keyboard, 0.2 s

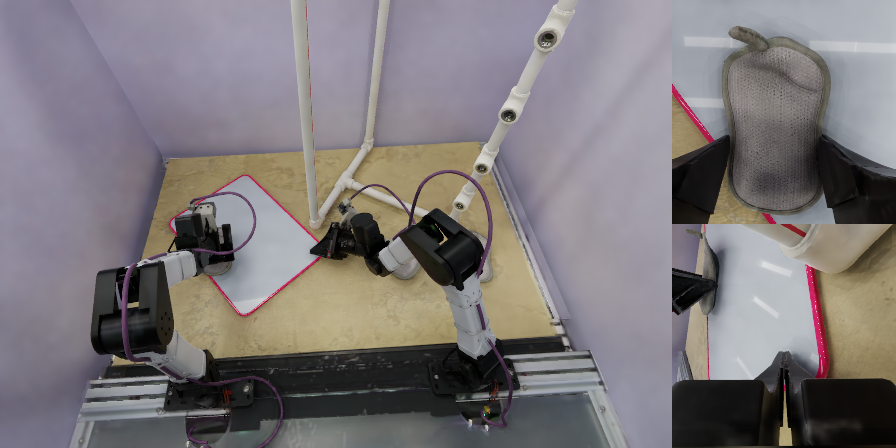R -75 895 516, -82 37 43, 53 77 36, 0. L -356 888 504, -9 73 67, 99 1 13, 77. Camera 915, -1 83 56, 100 2 0

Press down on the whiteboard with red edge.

L> x41
